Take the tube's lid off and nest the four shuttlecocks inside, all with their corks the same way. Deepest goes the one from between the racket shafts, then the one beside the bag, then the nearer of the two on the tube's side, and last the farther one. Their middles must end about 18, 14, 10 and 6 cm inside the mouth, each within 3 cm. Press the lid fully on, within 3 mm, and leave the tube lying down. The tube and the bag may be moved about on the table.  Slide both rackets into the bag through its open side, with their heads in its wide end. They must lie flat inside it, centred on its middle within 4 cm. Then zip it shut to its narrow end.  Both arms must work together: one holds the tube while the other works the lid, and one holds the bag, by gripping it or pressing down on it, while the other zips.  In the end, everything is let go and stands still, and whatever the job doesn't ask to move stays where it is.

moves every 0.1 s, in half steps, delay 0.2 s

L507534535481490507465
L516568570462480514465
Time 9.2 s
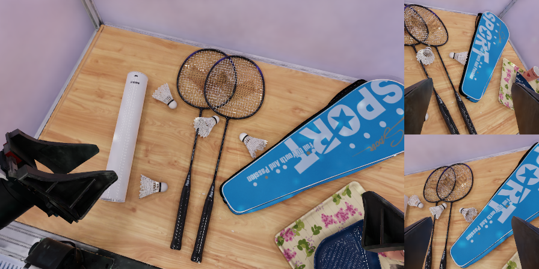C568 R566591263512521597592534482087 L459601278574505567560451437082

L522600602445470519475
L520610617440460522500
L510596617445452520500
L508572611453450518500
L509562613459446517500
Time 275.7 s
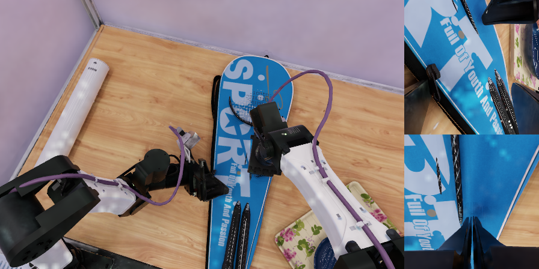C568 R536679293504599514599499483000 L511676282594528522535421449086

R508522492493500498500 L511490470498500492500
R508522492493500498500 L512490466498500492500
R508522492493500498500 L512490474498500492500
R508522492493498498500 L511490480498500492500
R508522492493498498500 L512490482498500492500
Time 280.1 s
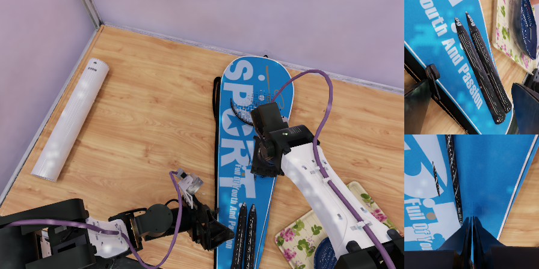C568 R539680293509599514598493483000 L514676256593527524536422449087

R484522496494496510500 L488486468497486495500
R484522496494498510500 L487484472497486495500
R484522496494498510500 L487484472497486497500
R484522496494498510500 L485486475499484496500
R484522496494498510500 L485486475499484496500
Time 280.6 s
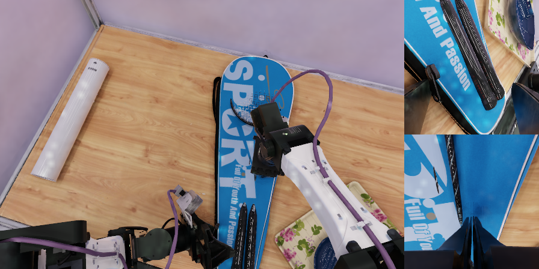C568 R539680293509599514598493483000 L514676246593527525537422449087

R484522496494498510500 L486486477498482494500
R484522496494498510500 L484486479498482494500
R484522496494498510500 L485484481498482494500
R484522496494498510500 L484484486498480494500
R484522496494498510500 L484486488497480497500
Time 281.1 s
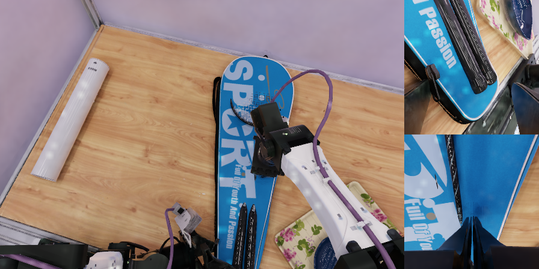C568 R539679293509599514598493483000 L513676236593527527537423449087

R484522496494498510500 L483486492499480496500
R484522496494498510500 L484486494499478496500
R484522496494498510500 L486486493499478496500
R484522496494498510500 L486488495499478496500
R484522496494496510500 L489488505499480498500
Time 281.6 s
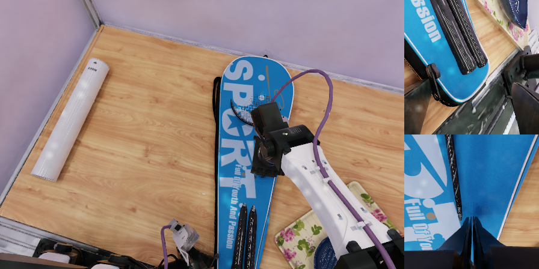C568 R539679293509599514598493483000 L512676228592526528537422449087

R484522496494498510500 L490490511499480498500
R484522496494498510500 L493490514500480500500
R484522496494498510500 L495492512500480500500
R484522496494498510500 L494492510502482499500
R484522496494498510500 L494492508500482500500
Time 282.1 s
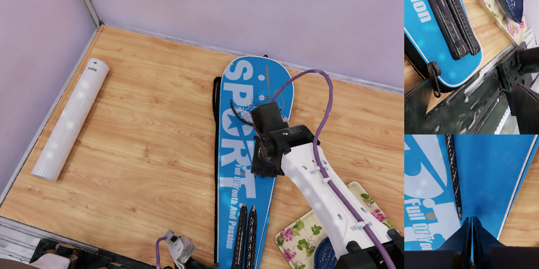C568 R539679293509599514598493483000 L512675224592525530538422451087

R484522496494498510500 L494492502500486500500
R484522496494498510500 L496494501498488501500
R484522496494498510500 L497494503498490501500
R484522496494498510500 L497494505498492501500
R484522496494498510500 L497494505498494501500
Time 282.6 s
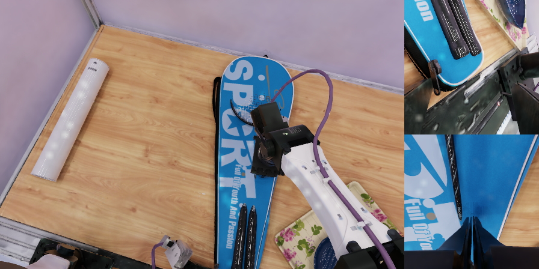C568 R539679293509599514598493483000 L511675224590524536540422451087

R484522496494498510500 L497494503
R484522496494498510500 L497494503
R484522496494498510500 L497494503
R484522496494498510500 L499496502
R484522496494498510500 L501496502
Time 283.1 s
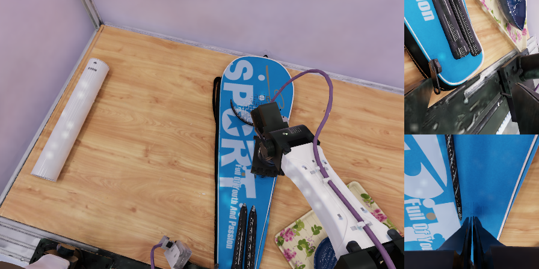C568 R539679293509599514598493483000 L511675224590525536541422452087

R484522496494498510500
R484522496494498510500
R484522496494498510500
R484522496494498510500
R484522496494498510500
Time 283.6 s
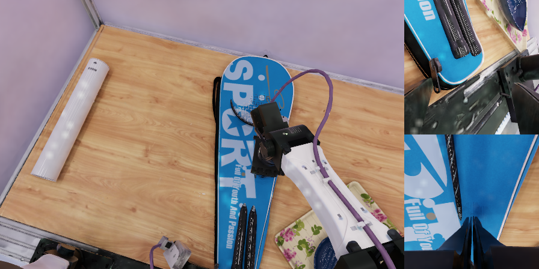C568 R539679293509599514598493483000 L511674224589525537542422453087

R484522496494498510500
R484522496494496510500
R484524496494498510500
R484522496494498510500 L501498498
R484522496494498510500 L502498493
R484522496494498510500 L504498491
R484522496494498510500 L503498487
R484524496494498510500 L504498482
R484524496494498510500 L505498480
R484524496494498510500 L505498480
R484524496494498510500 L506498482495504497500
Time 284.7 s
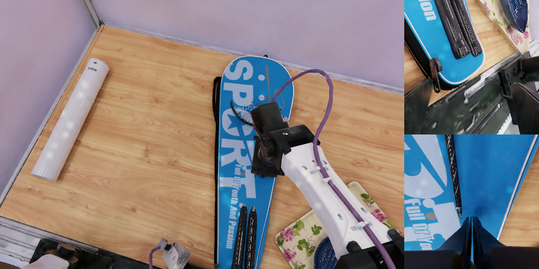C568 R539679293509599514598493483000 L511674224588525540543424452087

R484524496494498510500 L506498482495506497500
R484524496494496510500 L504498482495506497500
R484524496494498510500 L506498482495506497500
R484524496494498510500 L506498482495506497500
R484524496495498512500 L504500484495506497500
R483524498497498511500 L503500487496506499500
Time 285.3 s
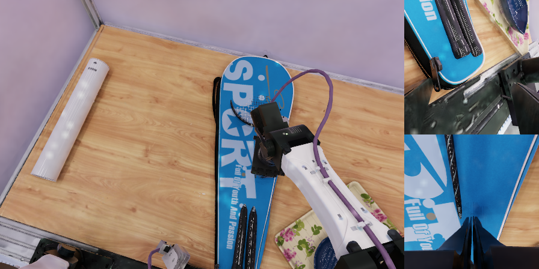C568 R540679292510599513598492483000 L511674223588525540543423453088

R482524501497496511500 L504502491
R482524501497498511500 L502502493
R482524501497498511500 L502502493
R482524503497498511500 L502502493
R482524503499498513500 L501502496
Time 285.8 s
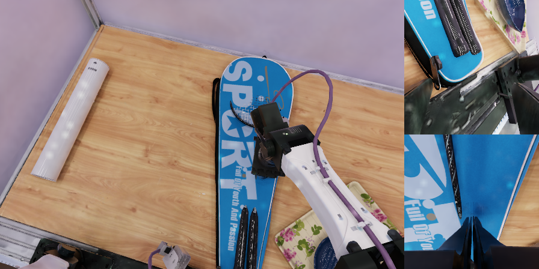C568 R540679292510599512598492483000 L511674222589525539542422453088

R481524505499498513500
R481524505499498513500
R481522505499498513500
R481522505499498513500 L499504502
R479522506499498513500 L499504502
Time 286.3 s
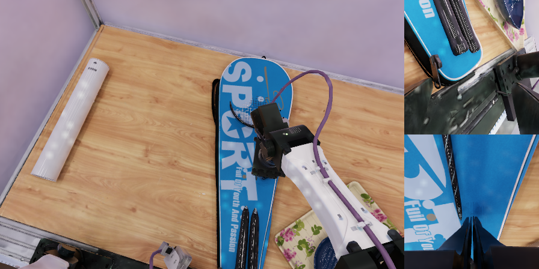C568 R540679291511599512598491483000 L512674221590525537541422453088

R481522507499498513500 L499504502
R481522507499498513500 L499504502
R479522507499498513500 L499504502
R479522507499498513500 L484502502
R479522507499498513500 L472500503
R487514505500498508500 L461492508
R493504504502498506500 L450486515502498499500
R497490505501500504500 L450474532505494503500
R499478504502500501500 L447492559512488513500
R499454504 L436540581522482536500
R499430502 L433574590528482551500
R497432503 L438610578530484560500
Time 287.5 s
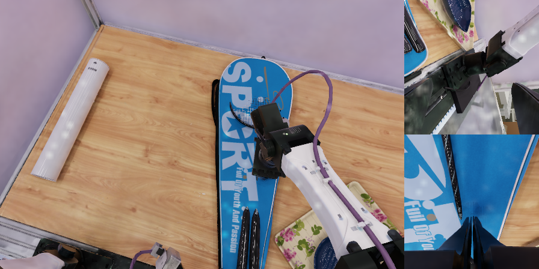C568 R541679291512599511598490483000 L511650219595505531516408464087

R491442506503500505500 L443636560531486564500
R490458503502500508500 L450658546532488568500
R490464501502500508500 L453664541532488568500
R487466505504500509500 L453656543531488564500
R486466508504500509500 L453650543531488562500
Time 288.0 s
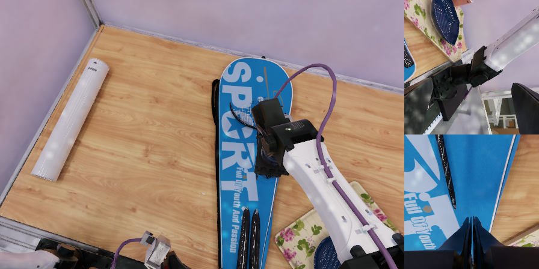C568 R542675291515598510598487483000 L509645223594504534517408465087

R486470508507500511500 L457638540530490558500
R487466505504500509500 L465606534525490547500
R489468499502500508500 L473576524518492537500
R492462500502500508500 L479558516514494529500
R494464500503500505500 L484546510508498523500
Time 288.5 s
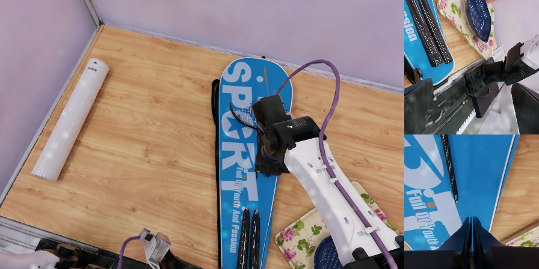C568 R541672292513599511598489483000 L505658227591517538533416457087

R495466497 L487536505507500519500
R497468497 L490526503504500514500
R496464499 L494518500502500508500
R496468501503500505500 L498508499
R496474499
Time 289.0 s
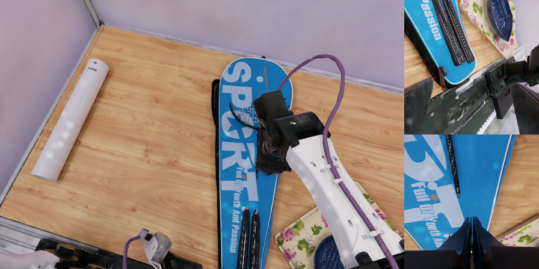C568 R541668292513599510598489483000 L503663229589524540542422454087

R498480499
R498484499
R498484501
R496484501505500505500
R499484502505500503500
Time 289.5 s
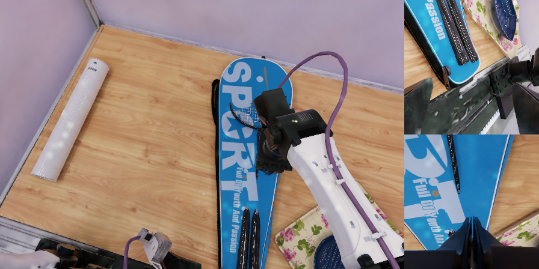C568 R540667292512599510598490483000 L503664229588524540542422454087

R499486502
R501490502 L500496500
L500496500
L502494499
L502494499
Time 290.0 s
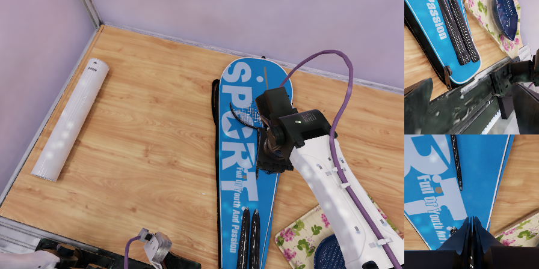C568 R540665292511599512598491483000 L503664229588525540543422454087

L502494499
L502494499
L502496499
hold
hold
hold
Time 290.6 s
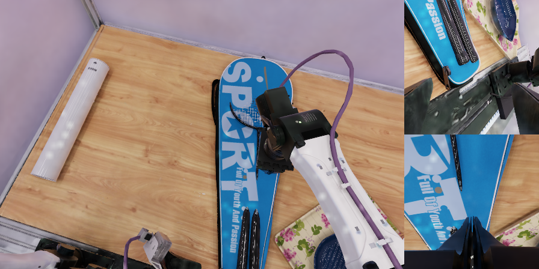C568 R540665292511599512598491483000 L503664229588524540542421454087

hold
R512482491500500500540 L494488526500504500500
R524462481500500500540 L491476552500506500500
R529454476500500500540 L489472561501508502500
R535442468500498500540 L486474557503514505500
R536438464498496501540 L485490547505522513500
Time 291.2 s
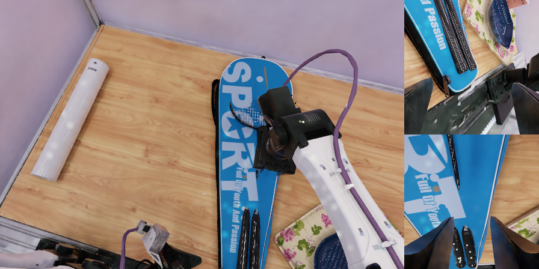C568 R543662291511599512598491481041 L502658238588520544539418459087

R530450465496494499533 L487504537506524517500
R534450462496494499509 L486498541504526515500
R533450460494494500505 L491492536504530515500
R529456461494494500500 L494486531503528512500
R534448462496496499500 L499468535504528507500
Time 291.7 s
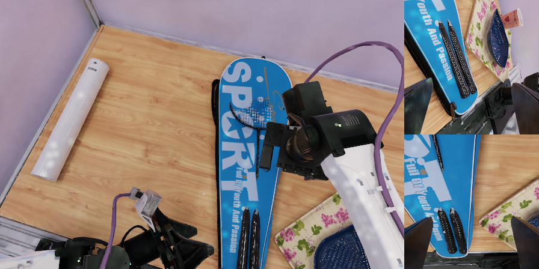C568 R550649286511598514598492480087 L498655254588523542541419458087

R534448458494494500500 L501460535503530503500
R529454461494494500500 L502460532503530503500
R531452461494494500500 L500458539502528501500
R529454459494494500500 L502464531503530503500
R527458462494494500500 L502466531503530503500
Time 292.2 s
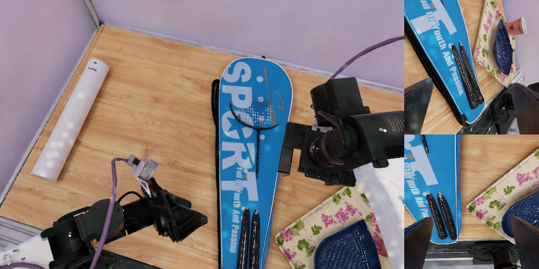C568 R556640282511598515598492480087 L496650266589524538540419457087

R521472468494494500500 L504472515502524501500
R510486477492494500500 L506472507504524499500
R502500485492494500500 L505474503504522499500
R497506490494494502500 L503472512504520499500
R498508494494494502500 L503470518504516499500
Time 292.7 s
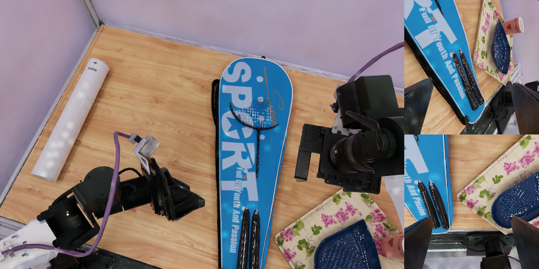C568 R559633278511598514598492480087 L495647272592525531538419455087

R498510494494496502500 L504472509504516499500
R499510496494496500500 L505476505504516501500
R499508496 L503478505504514501500
R499508498 L504478509504512501500
R500508500 L503478510504512499500
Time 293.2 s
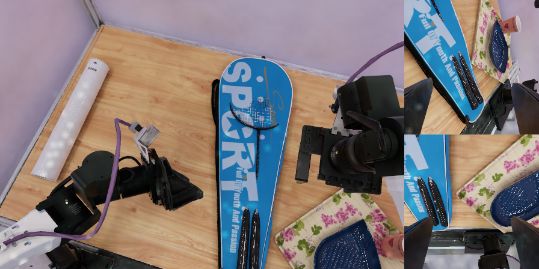C568 R559633277510599514598492482087 L495644277592525528536419454087

R500508500 L503480505504512499500
R499508502 L504482499504512499500
R499508502 L505482495504510499500
R499508502 L507484494506510498500
R499506502 L507482496506510498500
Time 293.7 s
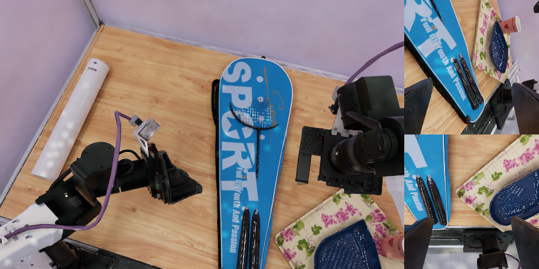C568 R559634277510599513598492483087 L494644278593525527536419454087

R500504500 L507482496506510498500
L505484497504508499500
L501492498
hold
hold
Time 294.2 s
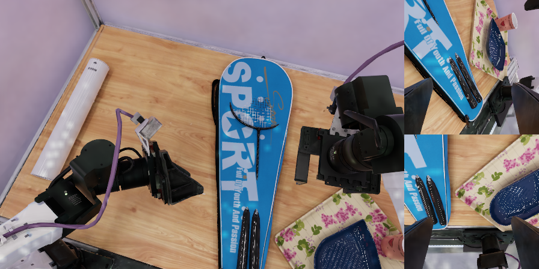C568 R559634277511599512598492483087 L495641278594524524533420450087

hold
hold
hold
hold
hold
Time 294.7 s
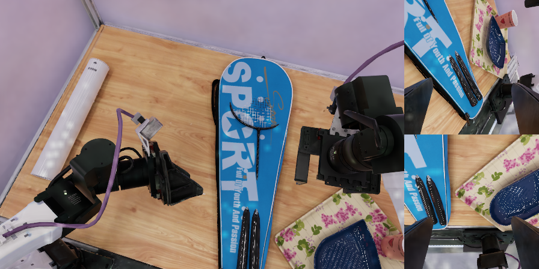C568 R559634277511599512598492483087 L495642278594524523533420451087

hold
hold
hold
hold
hold
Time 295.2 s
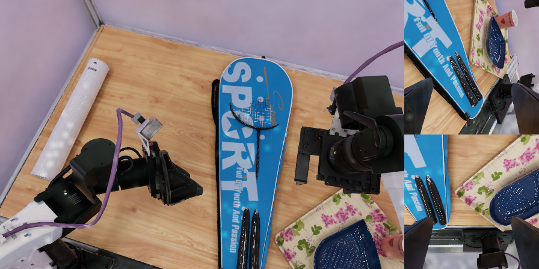C568 R559634277511599511598491483087 L495642278594525523533420451087

hold
hold
hold
hold
hold
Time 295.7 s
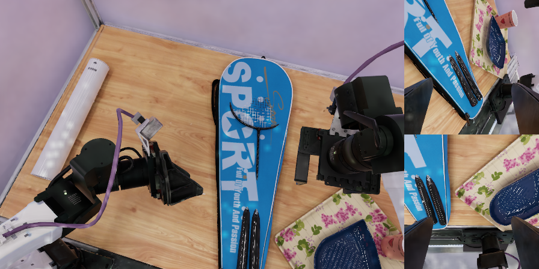C568 R559634277511599511598491483087 L495642278594525523533420451087

done
